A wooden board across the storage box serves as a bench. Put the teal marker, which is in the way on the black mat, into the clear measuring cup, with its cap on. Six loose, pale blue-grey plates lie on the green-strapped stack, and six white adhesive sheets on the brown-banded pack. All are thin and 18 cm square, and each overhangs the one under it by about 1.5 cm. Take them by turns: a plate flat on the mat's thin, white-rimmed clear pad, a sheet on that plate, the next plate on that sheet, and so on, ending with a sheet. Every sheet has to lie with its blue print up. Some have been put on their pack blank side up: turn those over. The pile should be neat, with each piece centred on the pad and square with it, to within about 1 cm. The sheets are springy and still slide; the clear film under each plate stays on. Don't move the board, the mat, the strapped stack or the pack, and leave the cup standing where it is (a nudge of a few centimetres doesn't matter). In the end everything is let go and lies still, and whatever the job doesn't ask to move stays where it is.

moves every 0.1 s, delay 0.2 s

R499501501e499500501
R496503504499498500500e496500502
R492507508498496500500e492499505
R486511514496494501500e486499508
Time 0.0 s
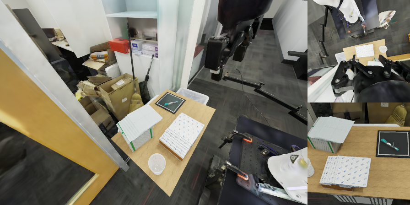C544 R545538314524597505422523442088e639476269

R480515522495491502500e480499512
R475520529493489503500e475499517
R471524534491487503500e469500521
R467527538490486504500e465501527
R464531542488484505500e462503532
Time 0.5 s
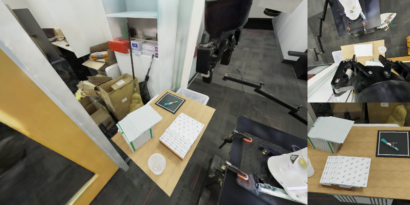C544 R540544320523597504428520434088e635476272

R462535546487483507500e460505537
R461539551487482508500e460508541
R463544556487481509500e460512546
R465548561487480510500e461515550
R467552564487480512500e464519555
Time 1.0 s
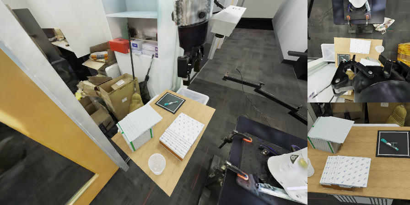C544 R530558336518598496442507419088e623477283

R470556568487480514500e468523560
R473559570488480516500e473527563
R477561571489480517500e478531565
R481563572491481519500e483535566
R485565572493481520500e488539566
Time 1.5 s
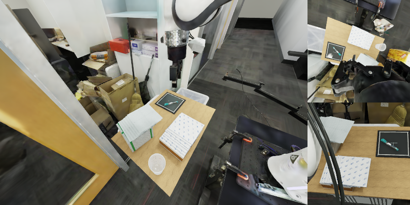C544 R523580361507599485465488407088e612484302

R491566572494482521500e494542565
R496567571496484521500e499546563
R501567570498485522500e505548561
R505566568500486522500e510550558
R510565566501488521500e514552554
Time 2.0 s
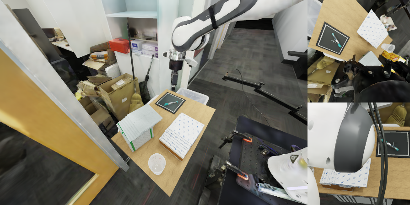C544 R524607388490597478491477403088e609497324

R513564563503489521500e517553550
R516562559504490520500e520553545
R518560555506492519500e522552540
R520556551507493518500e523550535
R521552546507494517500e523548530
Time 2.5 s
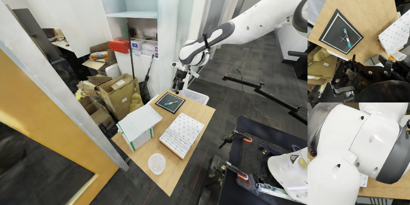C544 R536637413471593478513481403088e615516343

R521548541508495515500e522545525
R520543537508496513500e521542521
R517537532508497512500e520538517
R514531527507498510500e517533513
R510525523506499509500e514528510
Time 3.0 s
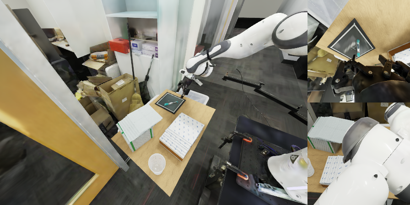C544 R547655425460590483521491403088e623529352

R506517519505499507500e511522507
R501510515504500506500e507516505
R497503512503500505500e504510503
R495499509502500504500
R494496508502500504500
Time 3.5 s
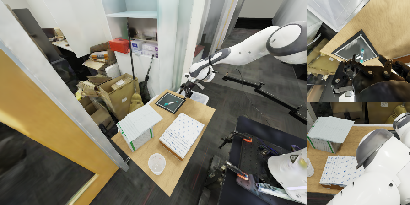C544 R553665430455588486523497403088e628538355

R494496507502501503500
R495497506502501503500
R496497506501501503500
R497498505
R498499504
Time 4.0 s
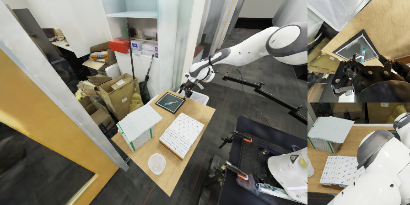C544 R552665431453587488523499403088e628539356

R499500502
hold
hold
hold
hold
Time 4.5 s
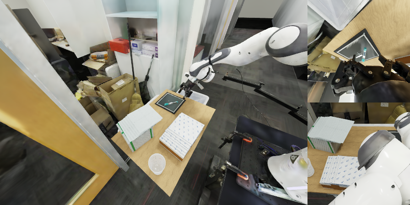C544 R552665432452587488523499403088e628539356

hold
R492510497500500500460
R483521494500500500460
R476532492500501500460
R472540493501501499470
R475536496501501499481
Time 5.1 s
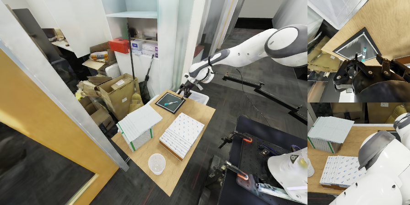C544 R549668431451586488523499403064e627542356

R481530499501501498491
R490518503
R497509505
R501503506
R502501505
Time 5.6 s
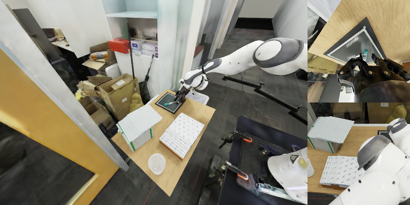C544 R542678428450586488523500403044e623550357

R502501502
R502502501
R502503500
R501502500
hold
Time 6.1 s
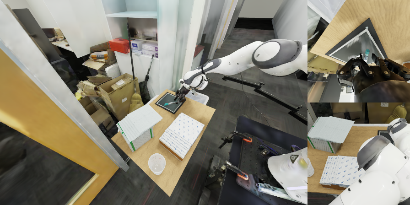C544 R542678429450586489522500402044e622551357

hold
R502499499
R503499499
R503499499
R502499499
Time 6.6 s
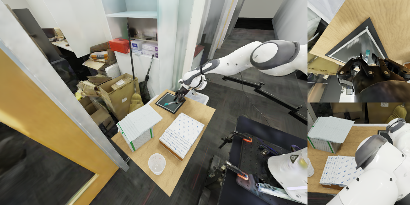C544 R542678430452587489522500402044e621551356

R501498498
R501498498
R501499498500499500460
R501499498499499500460
R501499498499499500460
R501498498499500501470
